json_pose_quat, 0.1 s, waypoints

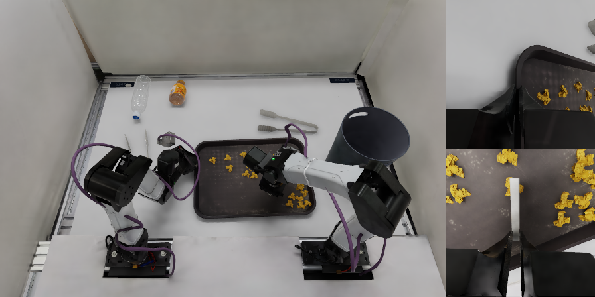R 197 -123 53, 34 -18 -92, -48 -88 0, 8. L 344 143 21, 86 -30 -41, 2 -79 62, 7. Camera -179 21 945, 52 2 -86, 0 -100 -2
{"right": {"position": [0.197, -0.123, 0.053], "rotation": [0.048, 0.950, -0.241, 0.193], "gripper": 0.008}, "left": {"position": [0.344, 0.143, 0.021], "rotation": [0.277, 0.823, 0.172, 0.465], "gripper": 0.007}}

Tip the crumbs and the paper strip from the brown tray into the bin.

{"right": {"position": [0.217, -0.073, 0.053], "rotation": [-0.006, 0.966, -0.178, 0.188], "gripper": 0.000}, "left": {"position": [0.342, 0.143, 0.017], "rotation": [0.276, 0.827, 0.169, 0.461], "gripper": 0.000}}
